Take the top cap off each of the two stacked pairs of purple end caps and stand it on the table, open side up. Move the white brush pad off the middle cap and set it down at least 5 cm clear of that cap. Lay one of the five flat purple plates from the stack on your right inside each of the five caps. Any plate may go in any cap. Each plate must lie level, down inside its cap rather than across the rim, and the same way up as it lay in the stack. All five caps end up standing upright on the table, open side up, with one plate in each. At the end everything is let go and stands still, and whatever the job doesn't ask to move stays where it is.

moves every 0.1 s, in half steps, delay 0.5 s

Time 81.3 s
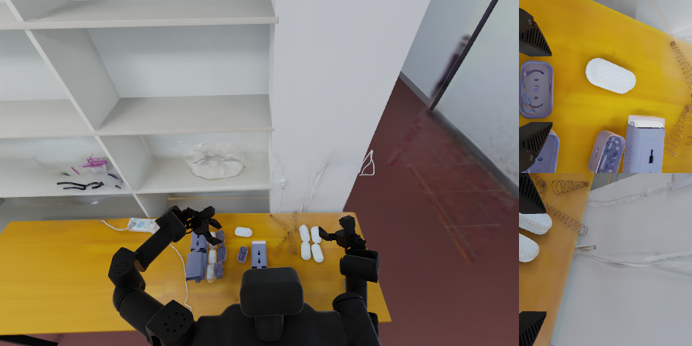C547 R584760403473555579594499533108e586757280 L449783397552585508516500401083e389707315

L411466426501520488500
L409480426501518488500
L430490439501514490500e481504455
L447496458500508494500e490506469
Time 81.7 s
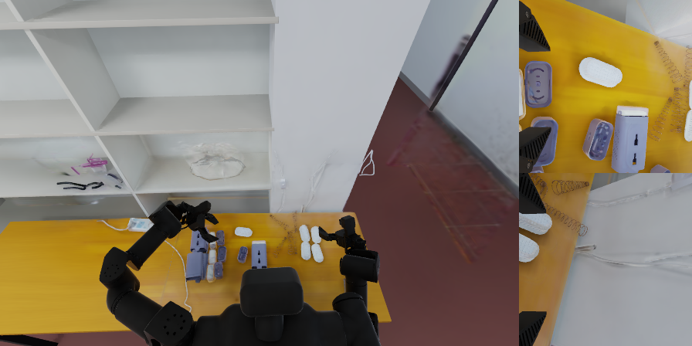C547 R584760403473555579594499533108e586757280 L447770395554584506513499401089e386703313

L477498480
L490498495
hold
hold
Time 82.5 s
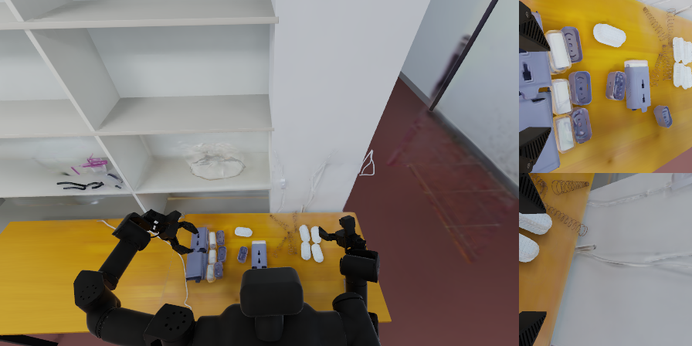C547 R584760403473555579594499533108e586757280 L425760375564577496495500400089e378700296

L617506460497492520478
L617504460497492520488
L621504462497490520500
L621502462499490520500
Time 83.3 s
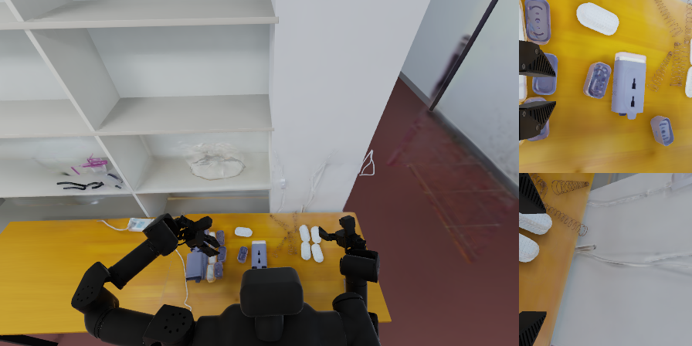C547 R584760403473555579594499533108e586757280 L453764367548588501510495401031e379699299

L618500474498486524500e628422625
L632502467496482530500e654394624
L651502460496478536500e685374620
L657502462497474542500e714364606
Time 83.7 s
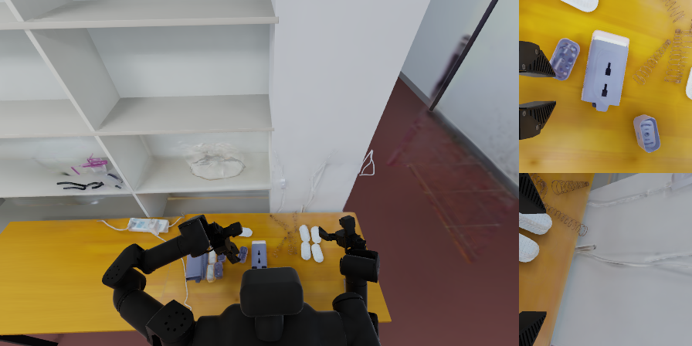C547 R584760403473555579594499533108e586757280 L474765361535594502519495402030e389705315

L650512468499466552500e741368584
L638524477500462558500e755386551
L599564494503472544500e699458523
L564596506508486525500e622530504
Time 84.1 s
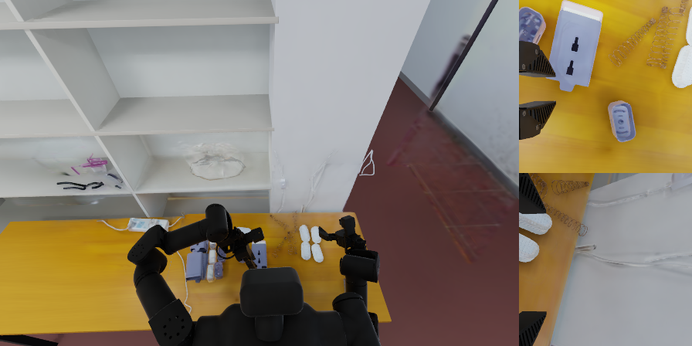C547 R584760403473555579594499533108e586757280 L496767353528596500523493403030e409699334

L522582501501494508500
L504556498
L502532502
L502520498e496534498
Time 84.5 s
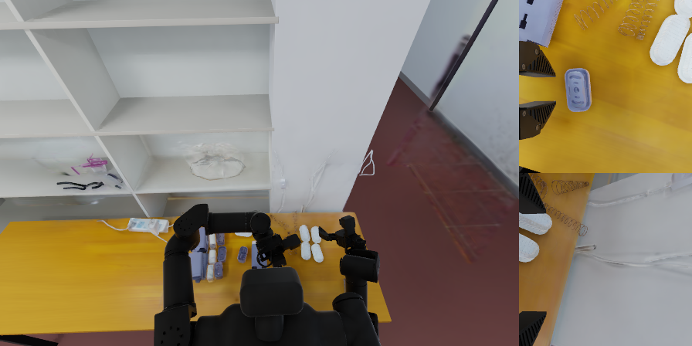C547 R584760403473555579594499533108e586757280 L523770344507600498537495407030e440685346

L504508500e496524498
L504502500
L502498504
hold
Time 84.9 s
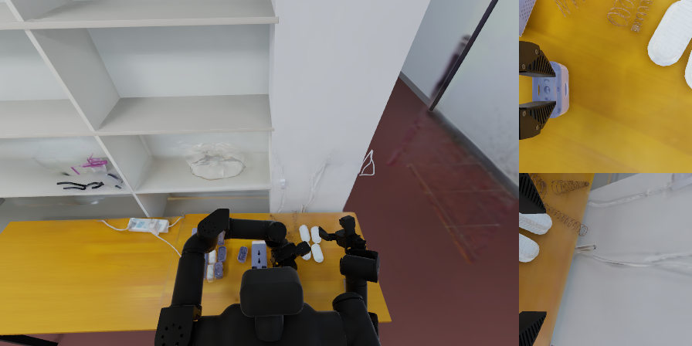C547 R584760403473555579594499533108e586757280 L528784345500600500542500409030e454691347

hold
L500478502
L500458502
L502444506
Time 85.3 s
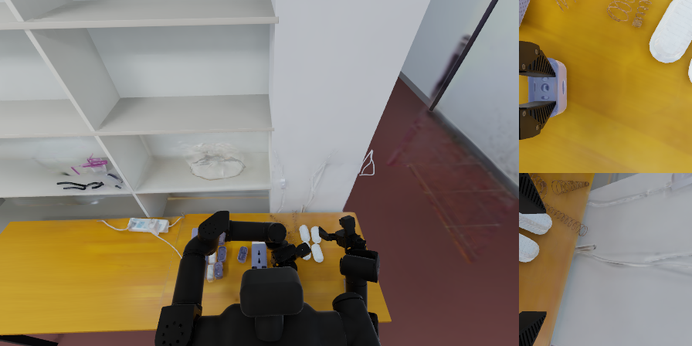C547 R584760403473555579594499533108e586757280 L528786344499600499542500409030e454694347

L500442504
L500464504e492490501
L500488504e494506500
L500502496
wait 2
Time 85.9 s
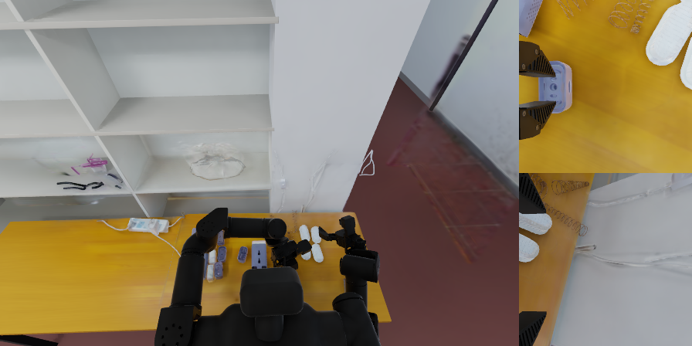C547 R584760403473555579594499533108e586757280 L528777344500600499542499409030e453690347

hold
hold
L482496499502502494540
L464492500505504488540
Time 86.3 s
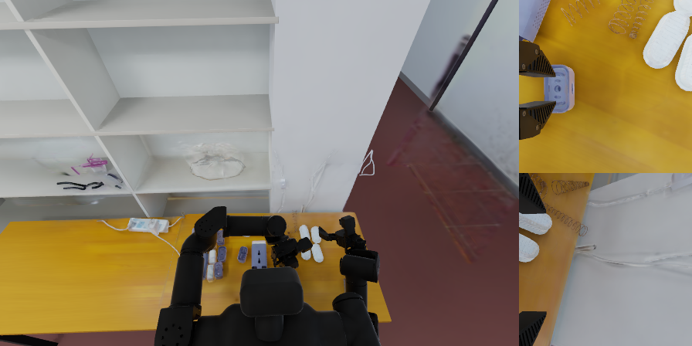C547 R584760403473555579594499533108e586757280 L528774345500600500542500409030e452688347

L434486498505508480540
L414480492506512474540
L396476491508514472538
L394474489510514471527
L392472491510514469514
L392472491508514466505
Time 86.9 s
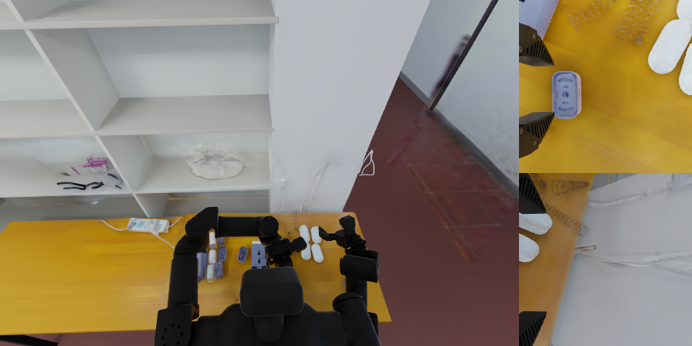C547 R584760403473555579594499533108e586757280 L522773346506600502540500408063e442691346

L392472493510512469500e345506332
L382470492512512469500e343450289
L390472489512514473500e373434297
L399476477509518479500e408436316
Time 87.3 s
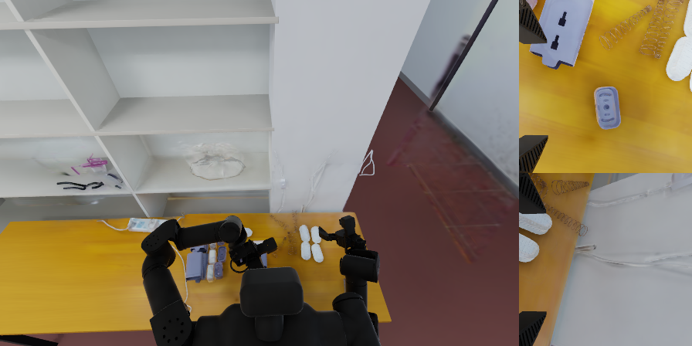C547 R584760403473555579594499533108e586757280 L503769346523597507532499405103e413699337

L436490472505514490500e453458387
L479506481
L504502494
hold
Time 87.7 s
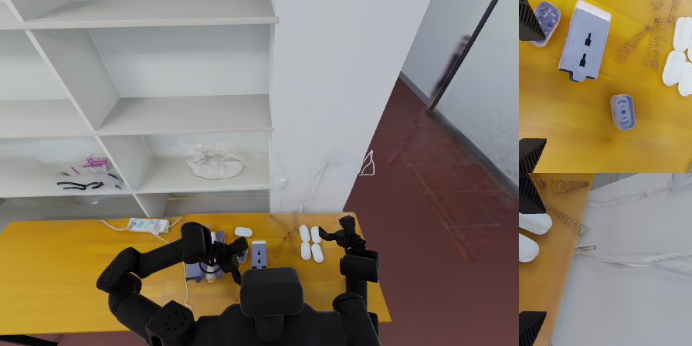C547 R584760403473555579594499533108e586757280 L484764347545588511526498404108e385703309

hold
hold
hold
hold
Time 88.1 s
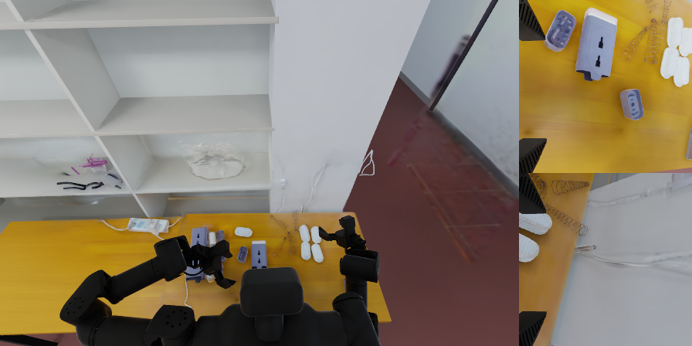C547 R584760403473555579594499533108e586757280 L473762344552585510520500402108e375696289

hold
hold
hold
hold
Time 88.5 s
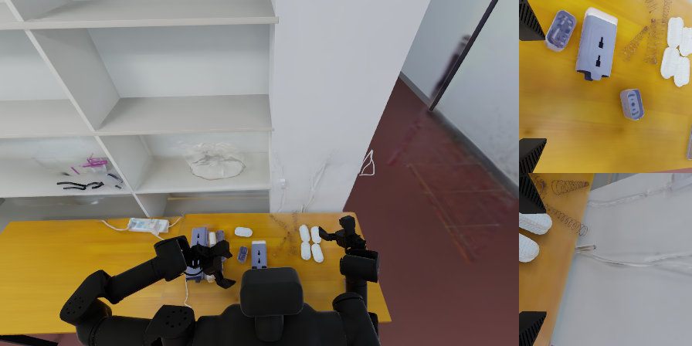C547 R584760403473555579594499533108e586757280 L473762344552585510520500402108e375696289

hold
hold
hold
hold
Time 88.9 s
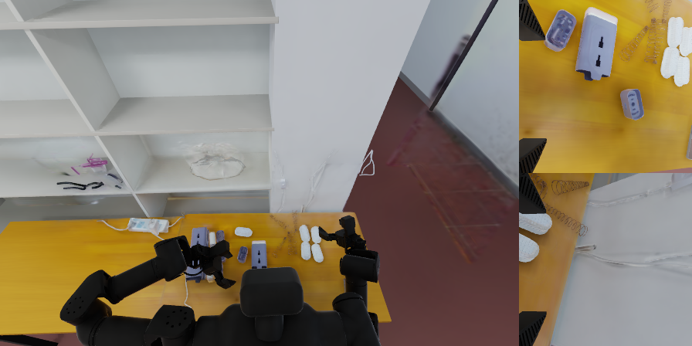C547 R584760403473555579594499533108e586757280 L473762344552585510520500402108e375696289

done
